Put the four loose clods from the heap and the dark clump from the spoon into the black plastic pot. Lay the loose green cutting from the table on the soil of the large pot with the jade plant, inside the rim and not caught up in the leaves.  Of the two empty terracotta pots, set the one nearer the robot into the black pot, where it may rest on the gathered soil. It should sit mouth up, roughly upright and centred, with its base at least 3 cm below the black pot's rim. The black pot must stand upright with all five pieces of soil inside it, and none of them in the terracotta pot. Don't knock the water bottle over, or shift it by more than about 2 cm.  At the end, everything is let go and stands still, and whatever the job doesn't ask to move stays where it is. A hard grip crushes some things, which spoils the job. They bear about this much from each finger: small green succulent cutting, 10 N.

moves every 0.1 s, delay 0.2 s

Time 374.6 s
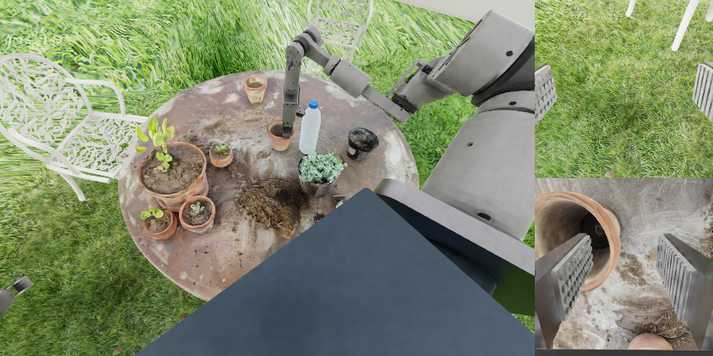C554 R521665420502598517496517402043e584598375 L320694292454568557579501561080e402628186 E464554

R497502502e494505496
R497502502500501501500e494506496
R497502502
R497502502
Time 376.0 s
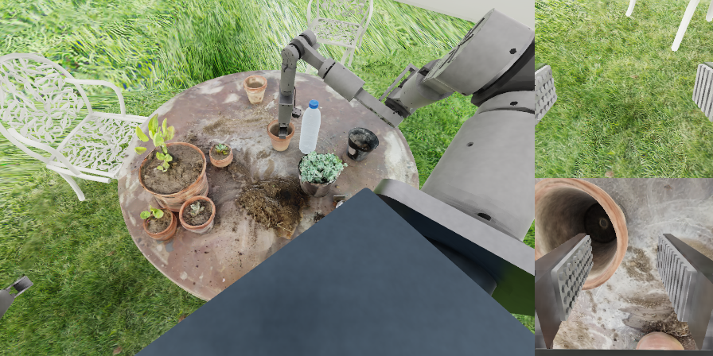C554 R518668423501598518493518402043e580600374 L320694292454568557579501561080e402628186 E464554

R499510502
R499509502
R499509501
R499508501
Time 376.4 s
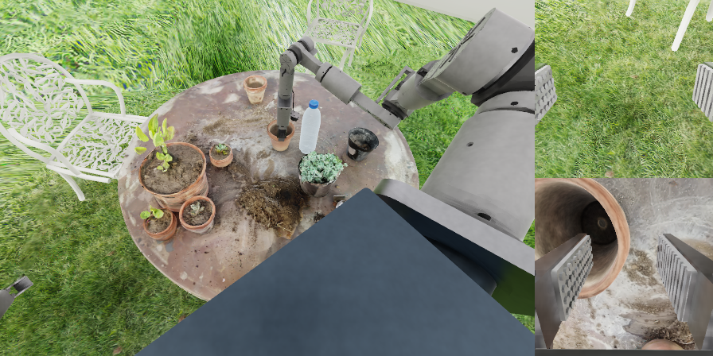C554 R517673424501598518493518402043e578601373 L320694292454568557579501561080e402628186 E464554

R499507502
R500507502
R500507501
R500506501
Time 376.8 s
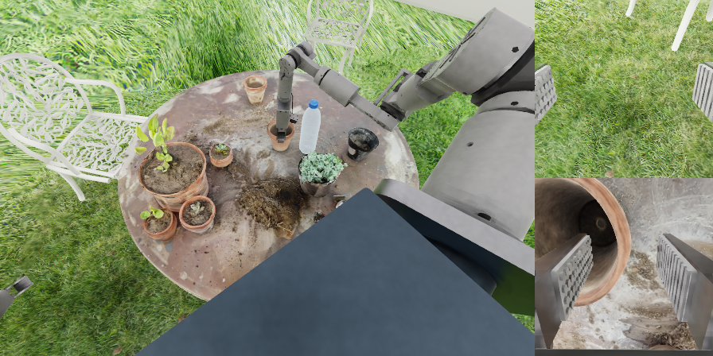C554 R517676425501598518493518402043e577602373 L320694292454568557579501561080e402628186 E464554

R500505501
R499504500
R499503500
R500504501
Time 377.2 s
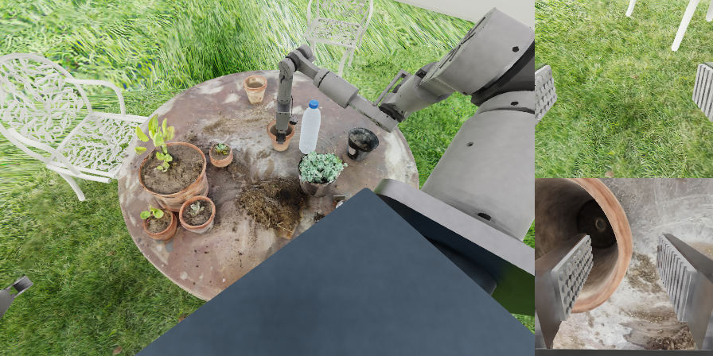C554 R517678425501598518493518402043e577602372 L320694292454568557579501561080e402628186 E464554

R500504501
R500504500
R500504500
R500504501
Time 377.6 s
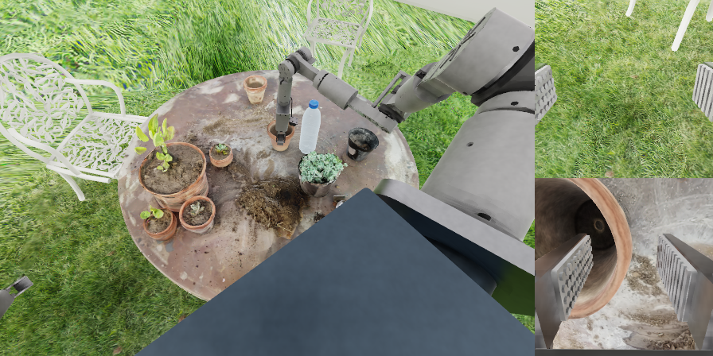C554 R517680426501598518493518402043e577603372 L320694292454568557579501561080e402628186 E464554

R500504501
R500504501
R500504500
R500503500
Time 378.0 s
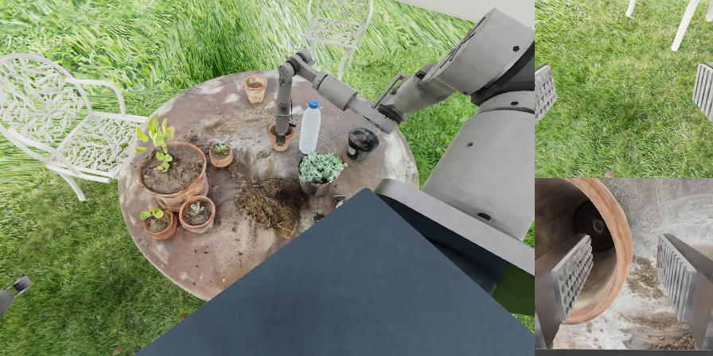C554 R517682426501598518493518402043e576603371 L320694292454568557579501561080e402628186 E464554

R500501500500500500493
R500500500500500499493
R500500500500500499486
R499500500500500500486
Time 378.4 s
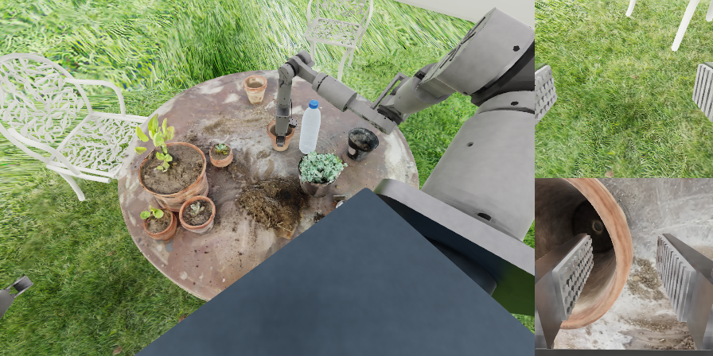C554 R517683426502598518493518402039e576603371 L320694292454568557579501561080e402628186 E464554

R500500500500500500486
R500500500500500500486
R500500500500500500489
R500500500500500500490
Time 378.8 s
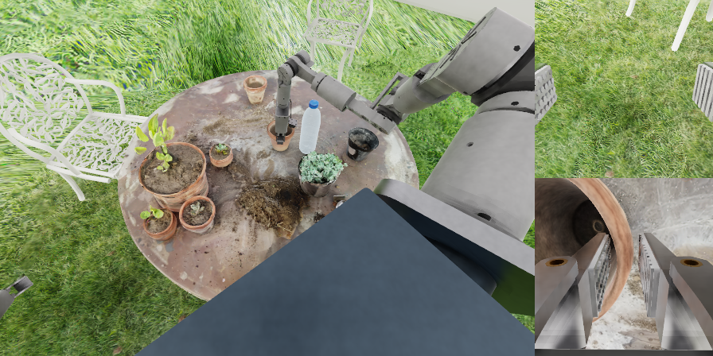C554 R517683426502598518493518402016e576603371 L320694292454568557579501561080e402628186 E464554

R500500500500500500492
R500500500500500500495
R500500500500500500495
hold
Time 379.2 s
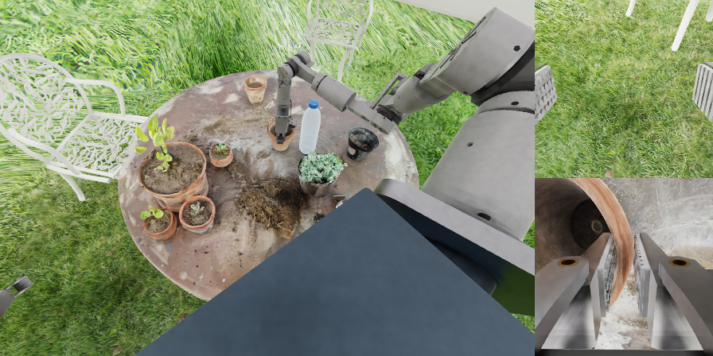C554 R517683426502598517493518402012e576603371 L320694292454568557579501561080e402628186 E464554

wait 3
R500494499
R500488498
R499486499
R499486500
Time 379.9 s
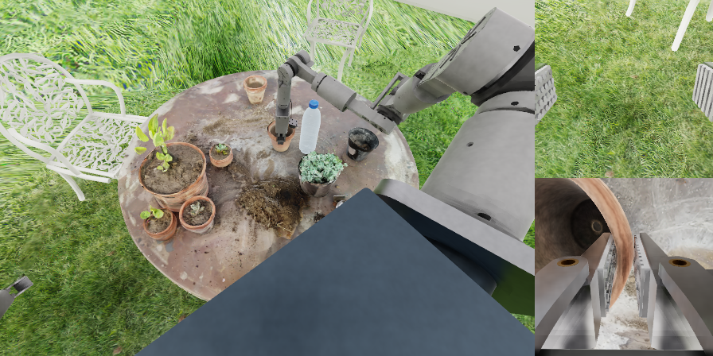C554 R517682425503599517494517402012e576603371 L320694292454568557579501561080e402628186 E464554

R499486499
R500490499
R500490500
R500487501
